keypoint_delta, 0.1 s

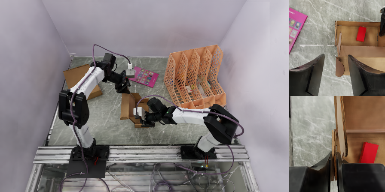R 23 899 346, -73 69 -3, -3 1 100, 8. L -61 769 521, 80 60 1, 3 -2 -100, 49. Camera 943, 3 85 52, 100 -4 0

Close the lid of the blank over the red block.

R500500500500500508500500492 L478527498524459496525458506
